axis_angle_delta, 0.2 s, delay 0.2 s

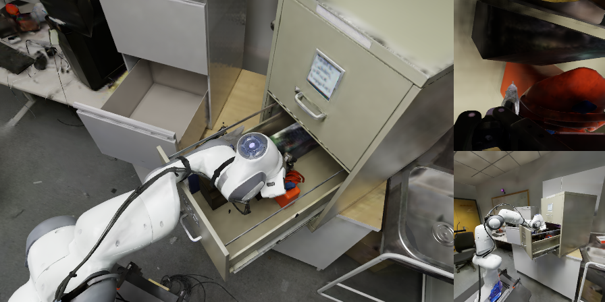R 612 -311 247, 36 -24 -90, 88 -24 42, 87. Camera 114 -339 1104, 50 23 -83, 44 -90 1

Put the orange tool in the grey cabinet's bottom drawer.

position: 0.7 -0.3 -0.4; rotation: 0.34 -0.25 0.91 1.1; gripper: 8.8
